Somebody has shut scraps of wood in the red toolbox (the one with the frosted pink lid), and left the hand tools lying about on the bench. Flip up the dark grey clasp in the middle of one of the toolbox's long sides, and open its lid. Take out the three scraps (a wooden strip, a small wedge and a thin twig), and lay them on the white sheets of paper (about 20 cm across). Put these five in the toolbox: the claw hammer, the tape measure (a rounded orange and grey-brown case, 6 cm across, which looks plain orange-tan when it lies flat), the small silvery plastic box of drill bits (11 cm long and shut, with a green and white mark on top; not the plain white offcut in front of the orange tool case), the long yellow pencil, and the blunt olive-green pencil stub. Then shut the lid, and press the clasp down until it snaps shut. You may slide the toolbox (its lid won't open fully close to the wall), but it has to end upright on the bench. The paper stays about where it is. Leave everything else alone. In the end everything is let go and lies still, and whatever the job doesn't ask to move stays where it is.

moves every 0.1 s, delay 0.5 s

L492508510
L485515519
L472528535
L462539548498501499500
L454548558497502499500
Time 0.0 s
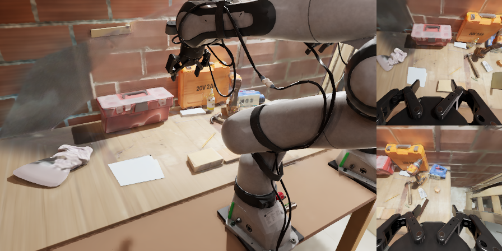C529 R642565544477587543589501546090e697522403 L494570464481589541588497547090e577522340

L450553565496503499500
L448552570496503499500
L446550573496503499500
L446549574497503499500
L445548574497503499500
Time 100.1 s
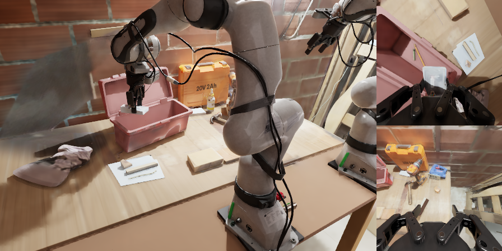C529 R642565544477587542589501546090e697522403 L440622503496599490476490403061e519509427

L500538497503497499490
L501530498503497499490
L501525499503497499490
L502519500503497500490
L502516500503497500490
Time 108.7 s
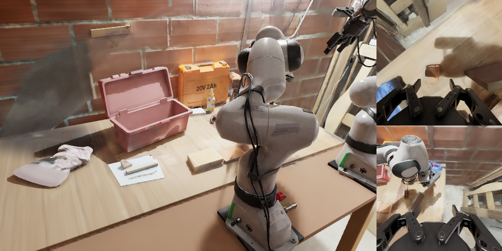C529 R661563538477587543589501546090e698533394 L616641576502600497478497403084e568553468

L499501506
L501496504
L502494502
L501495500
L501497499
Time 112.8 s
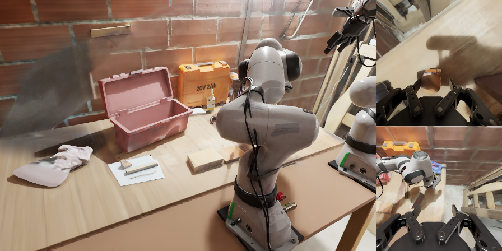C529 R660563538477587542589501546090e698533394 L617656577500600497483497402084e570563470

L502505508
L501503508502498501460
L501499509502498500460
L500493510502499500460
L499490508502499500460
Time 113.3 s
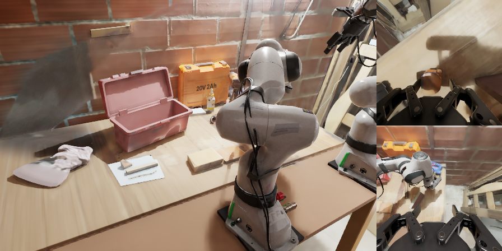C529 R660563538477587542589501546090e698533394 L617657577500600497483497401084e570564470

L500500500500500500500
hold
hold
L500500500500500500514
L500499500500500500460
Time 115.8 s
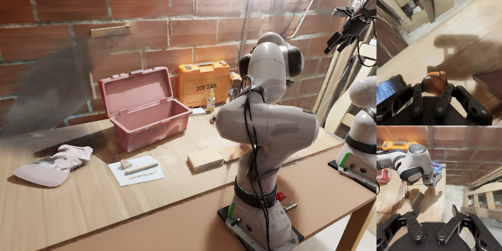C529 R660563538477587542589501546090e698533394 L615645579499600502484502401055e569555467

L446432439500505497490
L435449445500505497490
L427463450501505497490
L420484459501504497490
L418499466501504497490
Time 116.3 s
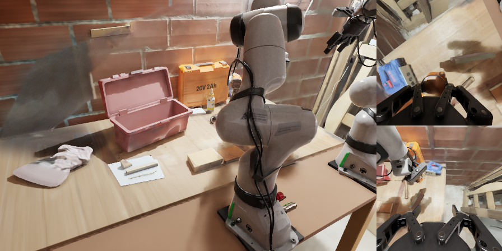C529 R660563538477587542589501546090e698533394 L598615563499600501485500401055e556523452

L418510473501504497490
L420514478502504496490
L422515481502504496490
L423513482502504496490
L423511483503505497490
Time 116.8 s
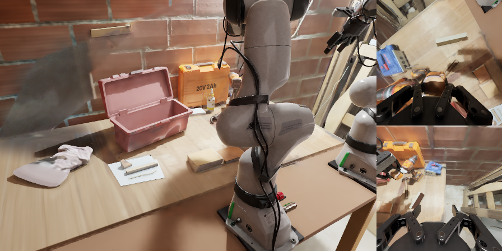C529 R660563538477587542589501546090e698533394 L571602548500600500483500401055e548506433

L424509484503505497490
L424509485503504497490
L424510487503504496490
L423512490503504496490
L423515493503504496490
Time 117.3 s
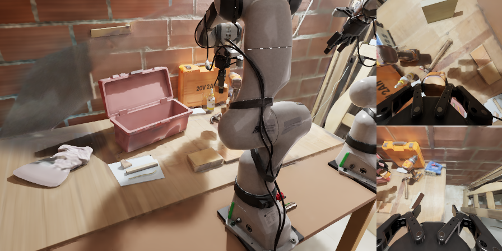C529 R660563538477587542589501546090e698533394 L536612541501600500482500402055e541504428

L422517495503504496490
L422518498503505496490
L432524504503505496490
L442531508503504496490
L465541514503503497490
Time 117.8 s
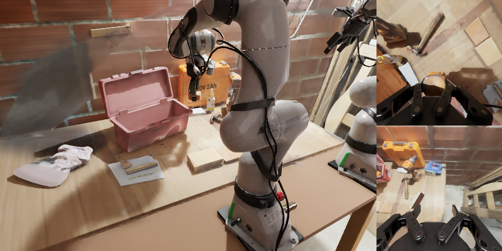C529 R660563538477587542589501546090e698533394 L503619533502600501480501402055e534505427

L484548517503503497490
L498546519503503497490
L503540518503503497490
L503529517503503498490
L503519517503503498490
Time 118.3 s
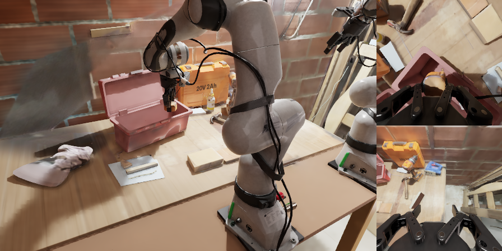C529 R660563538477587542589501546090e698533394 L475631527504600501478502402055e523510432

L503510517503503499490
L502506516502503499490
L502502515502503499490
L501501514502503499490
L500499513502503499490
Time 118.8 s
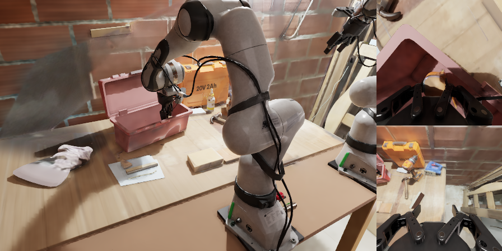C529 R660563538477587542589501546090e698533394 L473651528505600501478502402055e517518439

L500499513502503499490
L500498513502503499490
L500498513502503499490
L500498513502503499490
L500498513502503499490
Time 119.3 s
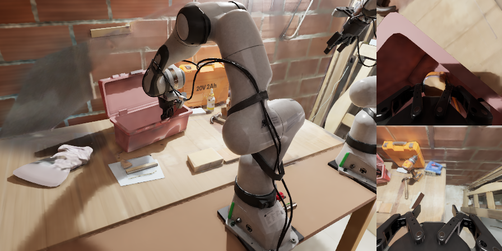C529 R660563538477587542589501546090e698533394 L474656529505600502478503402055e515521442

L500498513502503499490
L500498513502503499490
L501498511502503499490
L501498509
L502497505
L502497502
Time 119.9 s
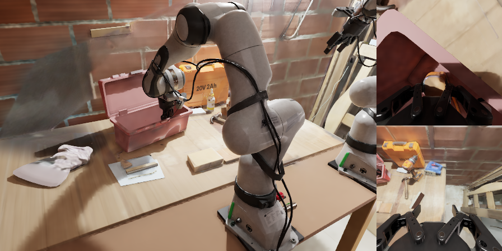C529 R660563538477587542589501546090e698533394 L474656529505600502478503403055e515521442

L502498499
L501498498
L501498497
L501498497
L501498497
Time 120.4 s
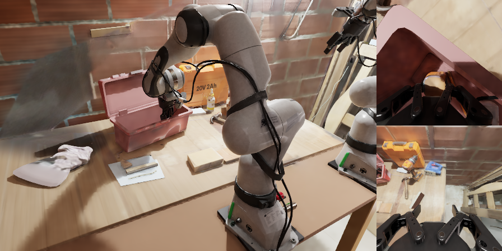C529 R660563538477587542589501546090e698533394 L473656532505600504475505403055e515522443

L501498497
L501498497
L501498497
L501498497
L501498497
L501498497
L501498497
L500498498
L500498498
L500498499
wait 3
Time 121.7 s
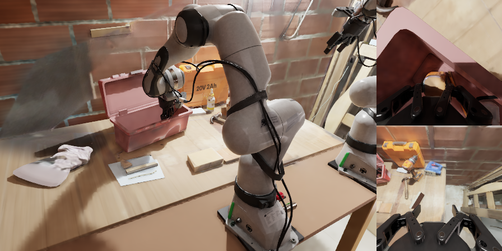C529 R660563538477587542589501546090e698533394 L474656532506600504475505403055e515522443

hold
hold
hold
hold
hold
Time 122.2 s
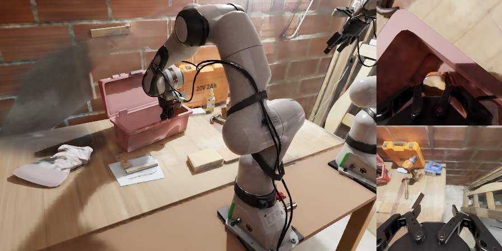C529 R660563538477587542589501546090e698533394 L474656532506600504475505403055e515522443

L500500500500500500514
L500500500500500500511
L500500500500500500511
L500500500500500500507
L499492499
L499484498
L499471497
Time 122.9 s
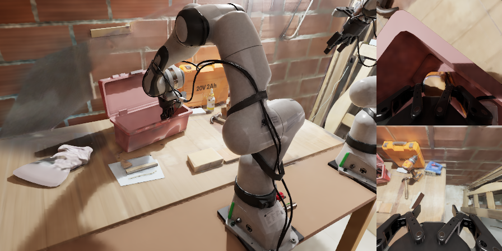C529 R660563538477587542589501546090e698533394 L474656532506600503475505403057e515522443

L498460497
L499443496
L500431496
L519429500499504500495
L537432505499508501495
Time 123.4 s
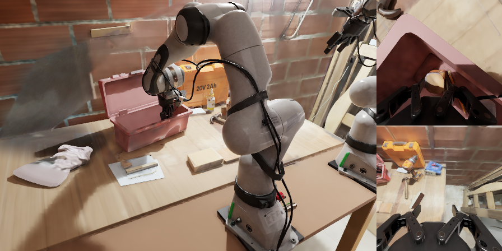C529 R660563538477587542589501546090e698533394 L473653532506600504475505403066e516520441

L560453511499513501490
L575473514499517502495
L582501514498519503500
L582520514498519504500
L578532514498519505500
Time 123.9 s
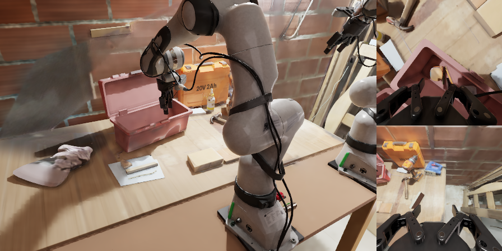C529 R660563538477587542589501546090e698533394 L475631531506600503474505404064e521512434

L573537516500518505500
L571538519500518505500
L571539522501517505500
L569539524501516505500
L567538525501515505500
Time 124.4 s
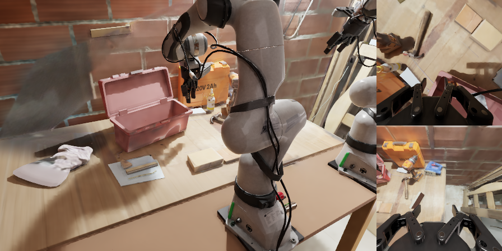C529 R660563538477587542589501546090e698533394 L505622536507600501454504411056e531507430

L555533523501512504500
L543528522501509504500
L527521522501506503500
L516516522502503503500
L507511521502501502500
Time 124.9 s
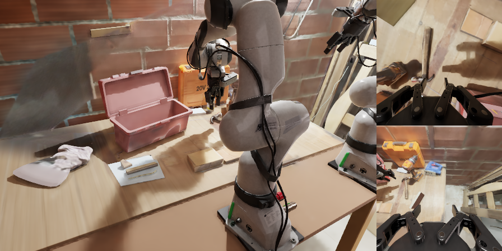C529 R660563538477587542589501546090e698533394 L535633539503600499434501425056e536509435

L502509519
L499508517
L499508517
L499508516
L500508515
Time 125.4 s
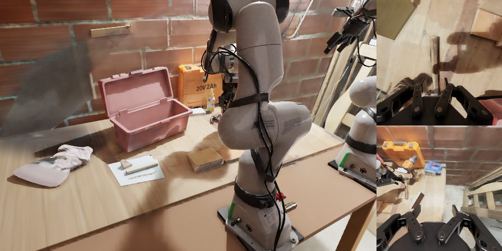C529 R660563538477587542589501546090e698533394 L551640541501600498425500434056e539512441

L501507511
L501504506
L499501502
L498498499
L497496498
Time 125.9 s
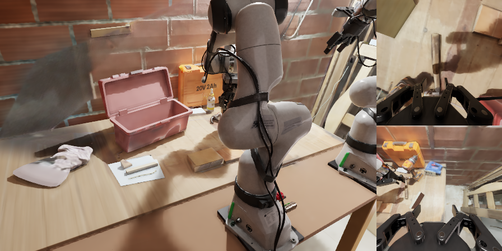C529 R660563538477587542589501546090e698533394 L551641544500600499425500434056e539513442

L497496497
L498497497
L499497496
L500497496
L500497496
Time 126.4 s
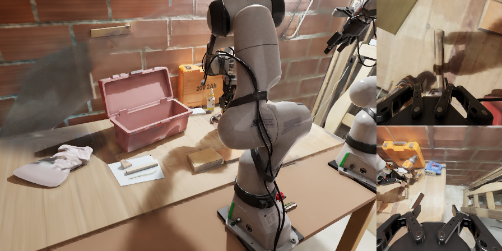C529 R660563538477587542589501546090e698533394 L551643546500600499425500433056e539515445

L500497496
L499498496
L499500495
L499501495
L500501496
L500500498
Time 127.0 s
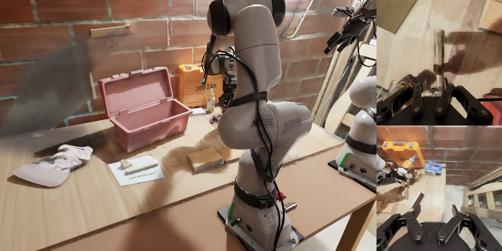C529 R660563538477587542589501546090e698533394 L551643547500600500425500433056e539515445

hold
hold
hold
hold
hold
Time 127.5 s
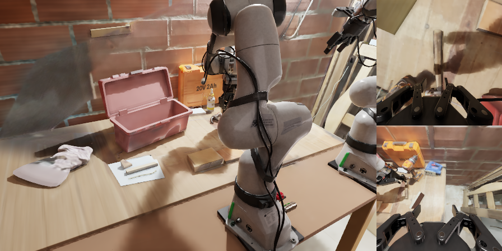C529 R660563538477587542589501546090e698533394 L551642546500600499425499433056e539515444

L499512496
L498525491
L498533491500499500500
L499537494
L500535500
L502531505
L503525507
L503521508
L503517509
L502515509
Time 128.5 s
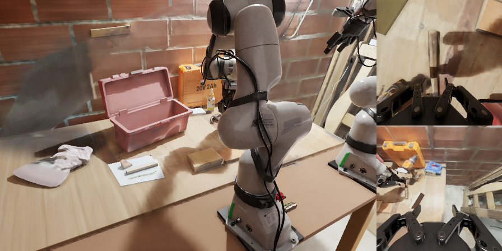C529 R660563538477587542589501546090e698533394 L550649541499600498426498433056e539515445

L502512509
L502510509
L502509509
L502508509
L502508508
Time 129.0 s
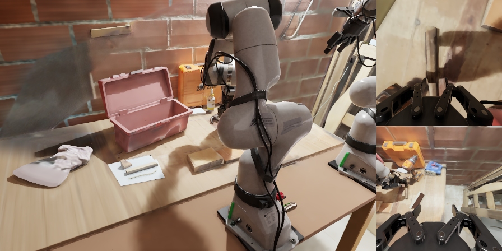C529 R660563538477587542589501546090e698533394 L550655541500600498426498433056e538518447

L502506507
L501503506500500500460
L500500505500500500460
L499498503500500500460
L499498500500500500460
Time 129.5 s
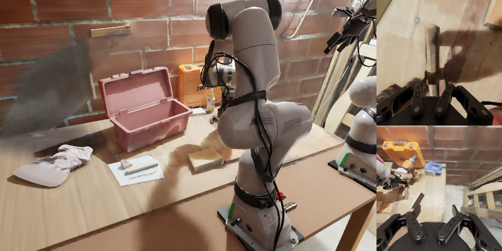C529 R660563538477587542589501546090e698533394 L550657541499600499426499433056e538518448

L499498498499500500472
L499498498499500500472
L499498498499500500472
L499498498
L499498498
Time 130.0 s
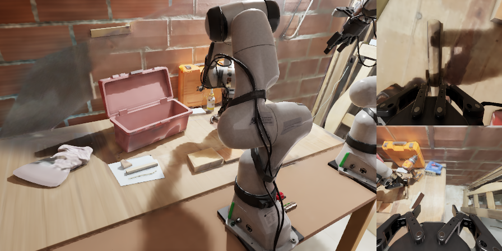C529 R660563538477587542589501546090e698533394 L550658543500600500426500433029e538520450

L499498498
L500498498
L500498498
L500498499
L500498499
L500498499
L500483500
L500469500
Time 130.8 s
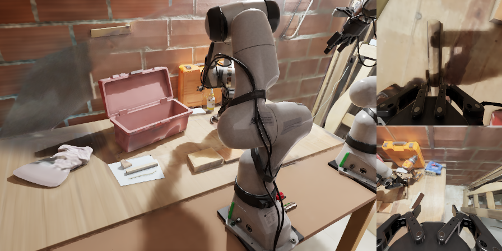C529 R660563538477587542589501546090e698533394 L550658543500600499426499433029e538520450

L493445498501496500490
L486425495502492499490
L470414488502483499490
L456412481502475499490
L443420474501469499490
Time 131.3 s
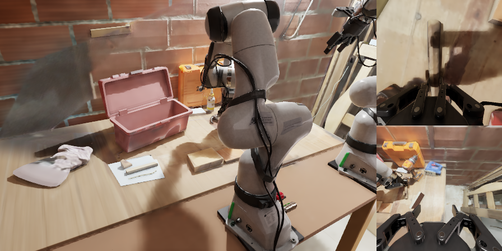C529 R660563538477587542589501546090e698533394 L550658543499600498426498433029e538519449

L437430469501466499490
L431445467502464499490
L427457467502463499490
L424472466502464499490
L422483467502464499490
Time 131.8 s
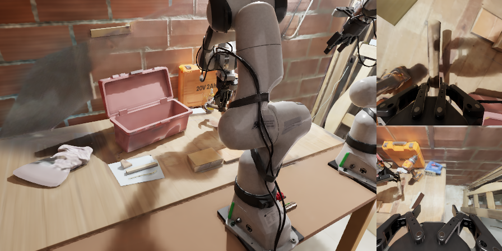C529 R660563538477587542589501546090e698533394 L540635542499600498438498421029e538511439

L421491468502465499490
L422495469502465498490
L422497470503465498490
L422498472503465499490
L421503475503465499490
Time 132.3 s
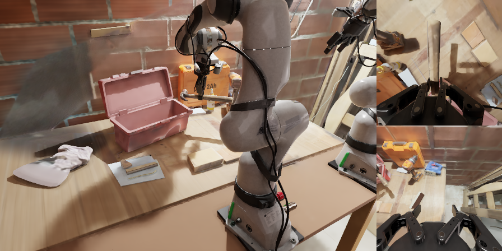C529 R660563538477587542589501546090e698533394 L511616532499600497479497402029e536504426

L420508479503465499490
L423519485504465499490
L425528490504465499490
L442541498504475500490
L458551505503484500490
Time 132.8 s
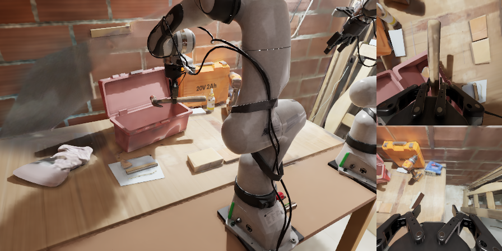C529 R660563538477587542589501546090e698533394 L478616519500600497522497403029e530503423

L477552511503492500490
L489549514504496500490
L495538514504497500490
L496529512504498500490
L497520511504498500490
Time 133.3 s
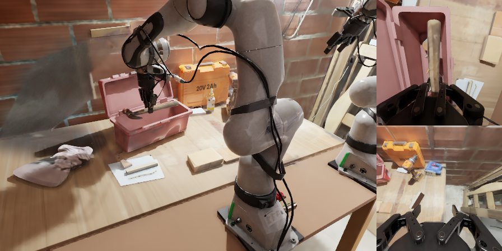C529 R660563538477587542589501546090e698533394 L452625508501600497558497419029e521507425

L497513511504498501490
L497509511504498501490
L497507511504498501490
L497505510504498501490
L498506510504498500490
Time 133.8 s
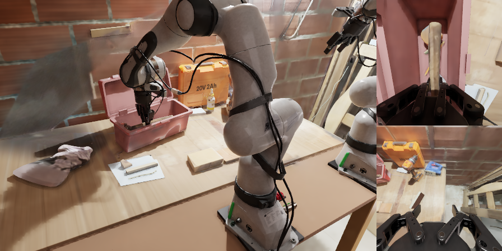C529 R660563538477587542589501546090e698533394 L449642508502600496561496421029e515514432

L498506510504498500490
L498507509504498500490
L498506509503499500490
L498505509503499501490
L498504509503499501490
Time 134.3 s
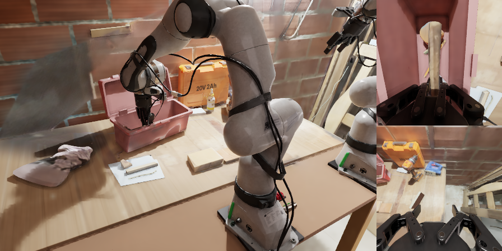C529 R660563538477587542589501546090e698533394 L448646509502600497561496421029e514516434

L498504509503499501490
L498503508503499501490
L498503507503499500490
L499501505
L499499504
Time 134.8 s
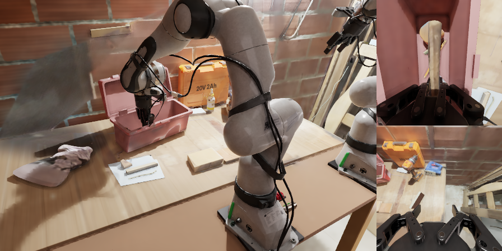C529 R660563538477587542589501546090e698533394 L448647509502600497561497421029e513516434

L499498502
L499497501
L499497500
L499498500
L499498500500500500515
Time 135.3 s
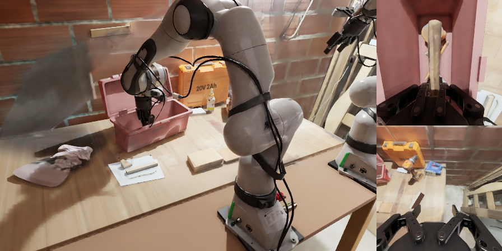C529 R660563538477587542589501546090e698533394 L448648511501600499562499422029e513517435

L499497500500500500515
L499498500500500500515
L500498499500500500509
L501491498
L501484498
